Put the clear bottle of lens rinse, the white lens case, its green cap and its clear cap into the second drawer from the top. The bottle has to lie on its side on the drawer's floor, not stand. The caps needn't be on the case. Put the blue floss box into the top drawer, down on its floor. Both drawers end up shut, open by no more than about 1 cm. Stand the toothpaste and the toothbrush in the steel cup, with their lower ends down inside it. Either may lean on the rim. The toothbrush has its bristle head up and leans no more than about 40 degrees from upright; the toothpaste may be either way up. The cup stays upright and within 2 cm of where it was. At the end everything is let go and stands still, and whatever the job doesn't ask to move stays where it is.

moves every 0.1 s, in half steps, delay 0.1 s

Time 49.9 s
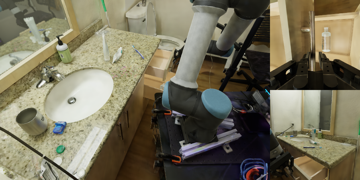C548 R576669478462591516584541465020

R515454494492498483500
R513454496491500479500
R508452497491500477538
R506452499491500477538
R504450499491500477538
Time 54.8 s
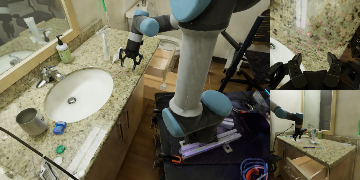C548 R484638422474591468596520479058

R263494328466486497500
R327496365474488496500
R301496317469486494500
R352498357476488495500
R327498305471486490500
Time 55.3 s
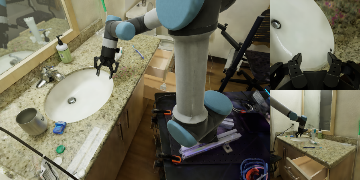C548 R455637403477586454597517482058

R372500345479490491500
R354500298476488487500
R352502266472486484500
R383502306478488487500
R391504293478488485500
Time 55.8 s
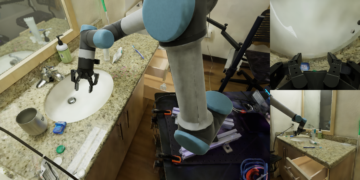C548 R430636373485579441599509487058

R411504310480488485500
R429504341484490486500
R451504384489492490500
R472504427493496493500
R483502459
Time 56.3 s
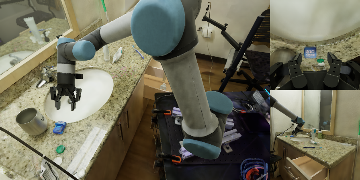C548 R417637347494574433600501492058

R491502481
R495502489
R497502495
R498502498
hold
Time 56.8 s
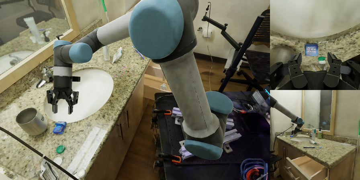C548 R416637344495573432600500492058

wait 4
R499508492
R496516483
R494522473500502500500
R494528467500504500500
R495532465
R495534463
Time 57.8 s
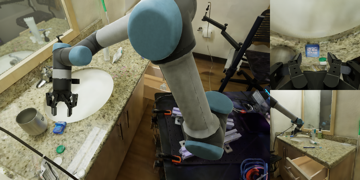C548 R415639341494573432600500492058

R497536463
R497536463
R498532469
R499526476
R500518482
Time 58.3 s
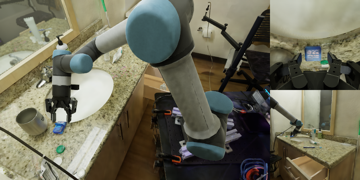C548 R414644336494573432600500491058

R502512488
R503508492500502500460
R503506496500502500460
R503504496500502500460
hold
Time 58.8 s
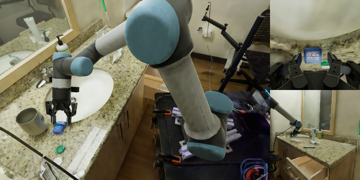C548 R414645335493573432600500490053

R500500498500500500460
R500500500500500500464
R502500500500500500463
R502500500500500500463
hold
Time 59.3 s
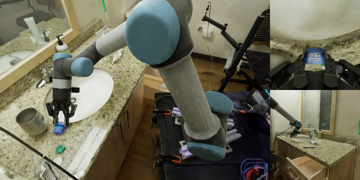C548 R414646334493573432599500490037

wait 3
R501488506
R503478510
R502466514
R502458518
R499452522
R499448522
R499448524
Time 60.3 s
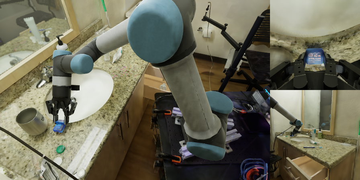C548 R415642335493573432599499490037

R499448524
R499458520
R498468516
R498478512
R497486510
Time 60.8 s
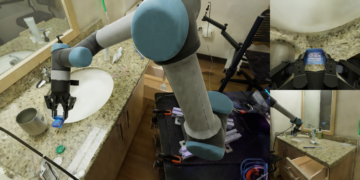C548 R415636338493573432599499490037

R497488508
R497490506
R497492506
R497494504
R500498502
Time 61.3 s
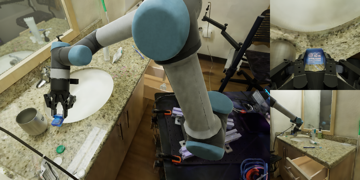C548 R415635338493573432599500490037

R500500502
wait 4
R505502511500502498490
R514500548503510496490
R534500608507524493490
R561500674512542487490
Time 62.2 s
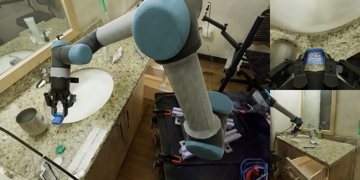C548 R415634341492573432599500488037

R596500739517560482490
R585500703514552484490
R621500739515564480490
R659500766515576476490
R638500717513562480490
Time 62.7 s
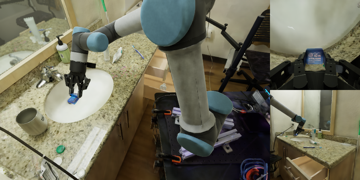C548 R427634371482579441593494463037

R683502743513576476490
R644502675511558481490
R690504702511572477490
R651504648508556483490
R704506673511572477490
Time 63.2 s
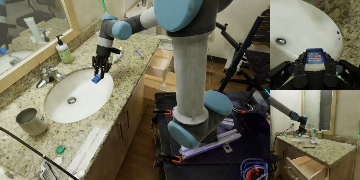C548 R448634402473585454576489436037

R660506627509556481490
R714506646509574477490
R758508648508586473490
R716508616507572477490
R745510610506580475490
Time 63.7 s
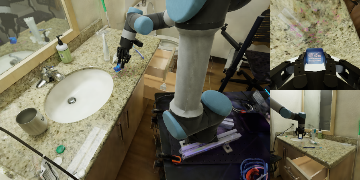C548 R480635428469590470543486411037

R756510592506584475490
R703510564505566480490
R709510551503568480490
R695510535503564480490
R678510524502560482490
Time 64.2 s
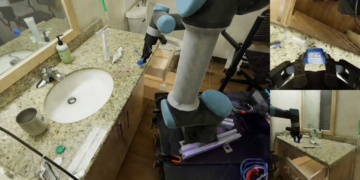C548 R514636441471595485505485401037

R643508516502548486490
R598506507501532490490
R558504502501520494490
R530504500501510496490
R514504498
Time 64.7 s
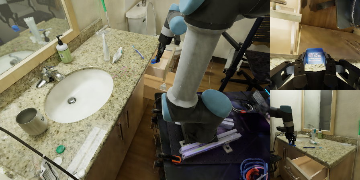C548 R534637444475597492482487403037

R506502499
R502502498
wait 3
R504510519500502500490
R520538571506508501490
R544578637512518502490
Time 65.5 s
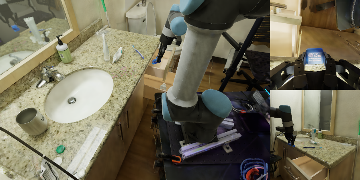C548 R535637444476597492480487403037

R570624697518526502490
R563610672516522502490
R577634686518526502490
R579640672518526502490
R573628647516522502490
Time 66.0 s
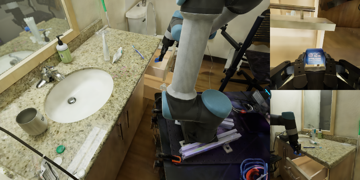C548 R543650465475597501471493405037

R554596606512516502490
R533562565508510501490
R517534537504504501490
R507518519
R503508510
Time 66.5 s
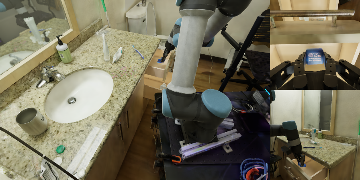C548 R551665482475596510462500408037

R501504506
R499502504
hold
hold
hold
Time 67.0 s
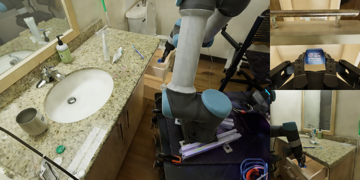C548 R552666483475596510462500408037

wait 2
R496510501
R492522503
R487532504
R485538506
R483542506
R483544508
R481546507
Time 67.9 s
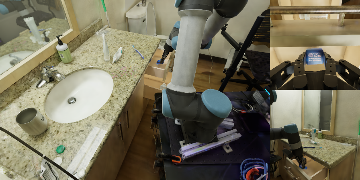C548 R550670484475596510462500407037

R481546507
R485534506
R490524503
R494514501500502500516
R496508499500502500516
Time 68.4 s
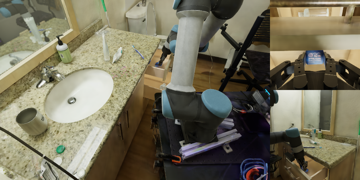C548 R548676485475596510462500407037

R498504500500502500516
R498502500500500500516
R498502500500500500516
hold
hold
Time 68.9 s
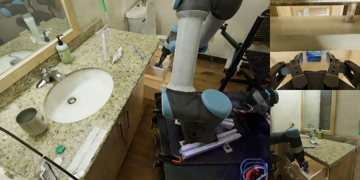C548 R547677485475596510462500408053

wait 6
R506488499
R510478497499500496500
R515466496
R512468498
R514462498499500494500
R516458498499500494500
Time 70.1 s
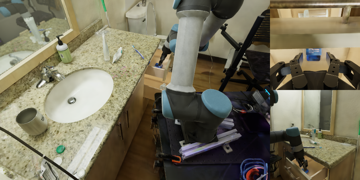C548 R548674485476597509462499408053

R518454500499500494500
R516460500499500494500
R518458502499500494500
R518456500499500494500
R520452501499500494500
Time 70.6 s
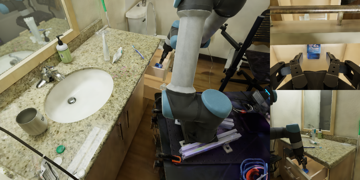C548 R550669484479597508462499408053

R516460502
R518458502499500494500
R518456502499500494500
R520452501499500492500
R516458502499500494500
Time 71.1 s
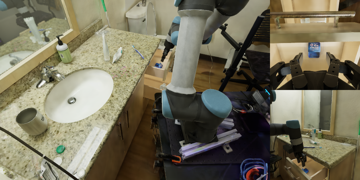C548 R552664484482598507462499408053

R514468502
R510478503
R506486503
R505490505
R503492505
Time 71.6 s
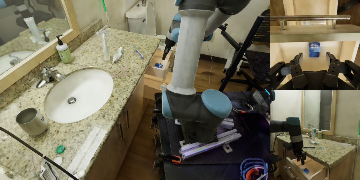C548 R554660483484598506462499408053

R503492505
R502494502
R502496502
hold
hold
